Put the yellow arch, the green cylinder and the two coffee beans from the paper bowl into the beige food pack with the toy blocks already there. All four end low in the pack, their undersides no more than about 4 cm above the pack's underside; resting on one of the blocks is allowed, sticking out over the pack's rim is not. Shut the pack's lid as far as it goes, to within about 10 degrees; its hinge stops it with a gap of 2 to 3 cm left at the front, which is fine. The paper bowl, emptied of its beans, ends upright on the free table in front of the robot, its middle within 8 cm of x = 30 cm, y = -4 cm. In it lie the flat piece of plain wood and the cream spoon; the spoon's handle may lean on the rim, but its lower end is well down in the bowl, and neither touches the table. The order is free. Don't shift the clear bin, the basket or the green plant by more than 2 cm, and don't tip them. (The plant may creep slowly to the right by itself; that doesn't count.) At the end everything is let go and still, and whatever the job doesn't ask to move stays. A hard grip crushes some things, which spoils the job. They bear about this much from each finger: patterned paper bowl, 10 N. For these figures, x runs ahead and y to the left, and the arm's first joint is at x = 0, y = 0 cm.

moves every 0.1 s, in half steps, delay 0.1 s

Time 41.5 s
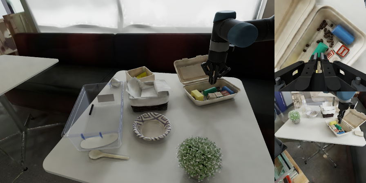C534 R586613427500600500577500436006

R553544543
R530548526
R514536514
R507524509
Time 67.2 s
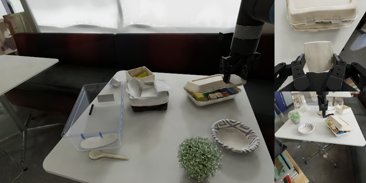C534 R585590384500600500598500520058

R452634307500460500490
R462654346500472500490
R471666379500482500490
R482652420500490500490
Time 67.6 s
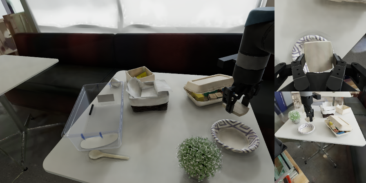C534 R579604361500600500593500536058

R490634449
R495608468
R497588480
R500560488500500500514
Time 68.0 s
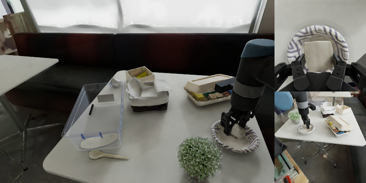C534 R578621354500600500592500539058

R501538492500500500508
R501522494500500500508
R499512494500500500508
R499508494500500500508
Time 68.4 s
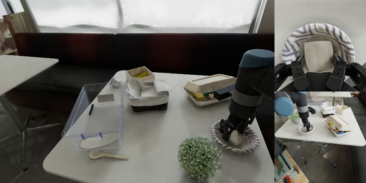C534 R578626353500600500592500539063

R499504494
R499504496
R499502496
hold
